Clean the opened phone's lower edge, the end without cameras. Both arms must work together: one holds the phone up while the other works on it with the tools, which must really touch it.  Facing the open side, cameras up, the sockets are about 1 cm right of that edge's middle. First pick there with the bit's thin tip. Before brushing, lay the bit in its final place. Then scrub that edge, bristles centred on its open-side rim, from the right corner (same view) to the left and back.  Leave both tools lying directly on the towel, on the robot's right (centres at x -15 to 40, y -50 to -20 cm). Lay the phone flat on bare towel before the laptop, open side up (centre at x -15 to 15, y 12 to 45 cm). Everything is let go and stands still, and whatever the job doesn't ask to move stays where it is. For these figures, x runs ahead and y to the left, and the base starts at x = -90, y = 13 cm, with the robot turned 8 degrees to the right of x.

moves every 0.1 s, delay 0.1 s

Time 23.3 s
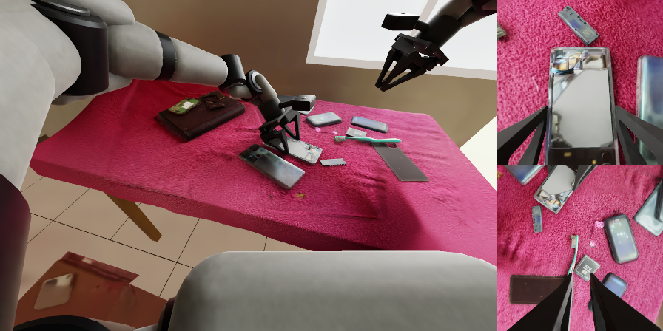C546 R580544362455589498494499600019e598495272 L532580348554577465446500416072e455507297

R462513505499499504500 L497480498
R462513505499499503500 L494476499500499500490
R463515504499500503500 L493475499
R462516504499500503500 L486477497500497500490
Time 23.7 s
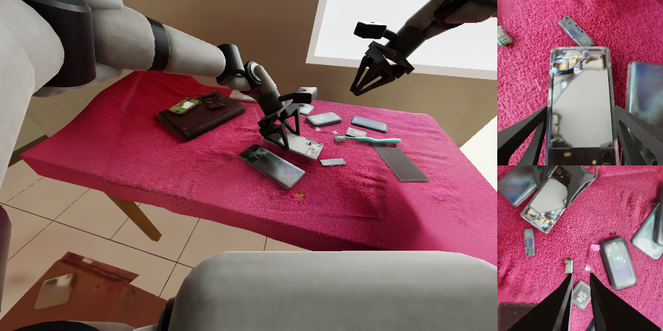C546 R566548364450587499494498600019e596496274 L531574348554577466447500416072e454504295

R463516504499500503500 L479479495499496500490
R463516504499499503500 L474482496500495500490
R463516503499499504500 L469485496500494501490
R462516503499500504500 L467485494500493501490
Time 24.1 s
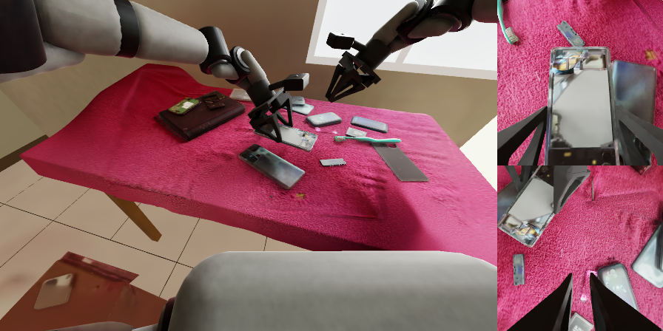C546 R553553366447585499494498600019e594497278 L524567346556577469451500413072e449500289

R462515503499500503500 L466484494500493500490e475492476
R462515504499499503500 L466483495500493500490e475494475
R461514504499499504500e496511517 L465485495500493500490
R462514504499500504500e496512517 L465487493499494500490
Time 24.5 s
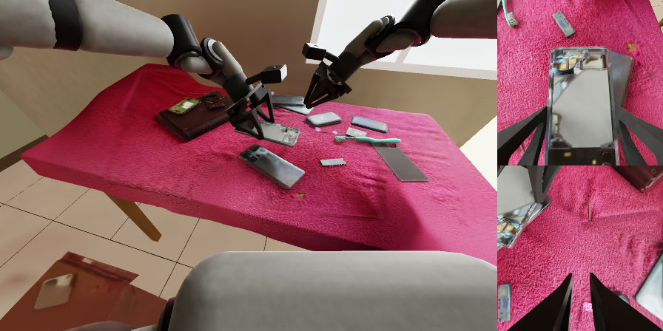C546 R539559368443582498495498600019e591499283 L511563344559576474460500408072e440497280

R462514503499499503500 L465484492500494500490
R463515503499499503500 L465485492500494501490
R463511504500499503500 L468485493500494500490
R475506503 L480488495500496500490
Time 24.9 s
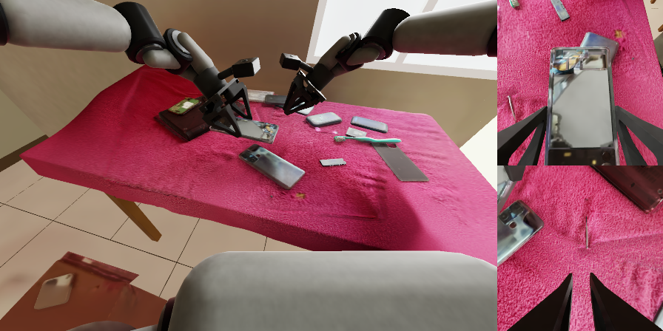C546 R525565369440580497494499600019e588503289 L497559341560577480468500405072e435495271

R481505503500500502500 L492493497
R483504504500501503500 L500496497
R482505503 L501497497
R483504501 L501497497
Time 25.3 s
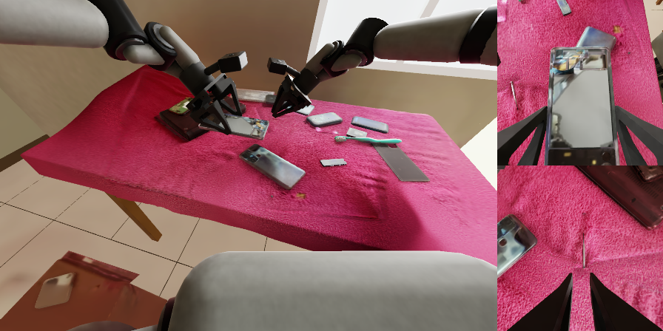C546 R518568370438578497494499600019e586505292 L493557341561577483472501404072e433494267

R486502502500500502500 L501497498
R489501503 L501497498
R491502503 L500498499
R490501502
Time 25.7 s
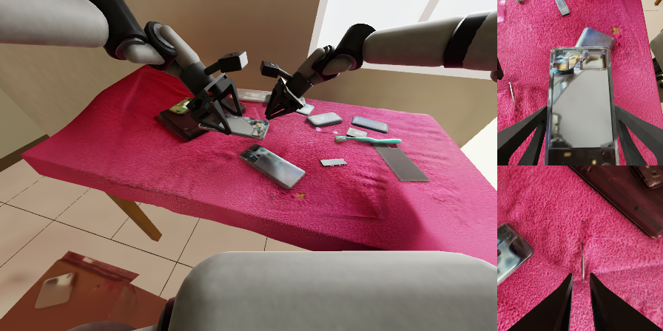C546 R514569371437577497494499600019e584506294 L493557341561577482472500404072e433494267

R490500502
R491500502500501502500
R494500501e502505503
R497499500
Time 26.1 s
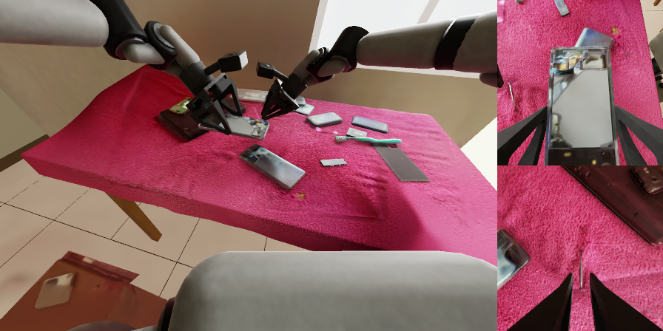C546 R511570371436576497494499600019e583507295 L493557340561577481471500404072e433494267

R498500499
hold
R502499501
R501499501
hold
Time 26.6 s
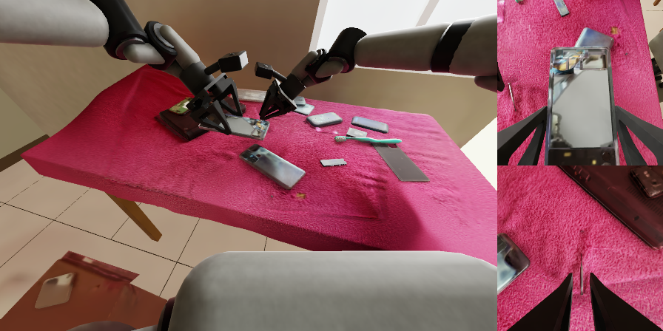C546 R510570371435576497494499600019e583508296 L493557340561577481471500404072e433494267

hold
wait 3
R501507500
R501514501
R501514500
